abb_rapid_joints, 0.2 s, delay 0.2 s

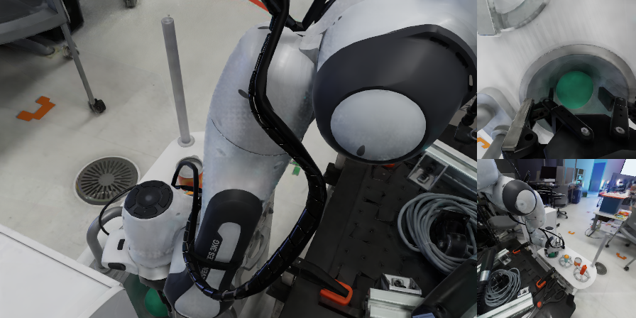R joints 12 86 3 -79 -12 169 -46, 582 179 -20, 7 4 -100, -94 35 -5, 77. Camera 275 418 820, 31 -58 -76, -88 -48 0
MoveAbsJ [12.2,86.0,3.4,-79.0,-11.7,169.1,-45.6], vmax, fine, tool0;
g_MoveTo 76.7;

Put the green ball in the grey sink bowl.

MoveAbsJ [10.2,67.6,4.2,-97.8,-11.8,167.3,-45.9], vmax, fine, tool0;
g_MoveTo 76.2;
